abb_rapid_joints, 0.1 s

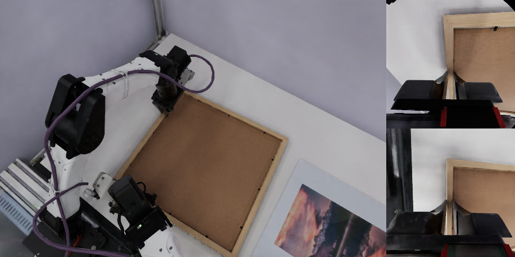R joints 72 125 89 -16 -3 -25, 165 202 32, 12 61 -78, 97 8 21, 17. L joints 0 129 104 -53 -6 -2, 448 320 26, 20 10 -98, 5 -99 -9, 16. Camera 137 -6 756, 37 26 -89, 57 -82 0
T_ROB_R: MoveAbsJ [71.7,124.7,89.5,-16.2,-3.2,-25.3], vmax, fine, tool0;
T_ROB_R: g_MoveTo 16.9;
T_ROB_L: MoveAbsJ [-0.5,128.7,103.7,-53.4,-5.5,-2.4], vmax, fine, tool0;
T_ROB_L: g_MoveTo 15.7;

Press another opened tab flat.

T_ROB_R: MoveAbsJ [68.8,128.5,92.7,-23.3,-11.2,-22.2], vmax, fine, tool0;
T_ROB_R: g_MoveTo 16.5;
T_ROB_L: MoveAbsJ [-0.6,131.4,103.0,-54.4,-4.8,-2.7], vmax, fine, tool0;
T_ROB_L: g_MoveTo 0.0;
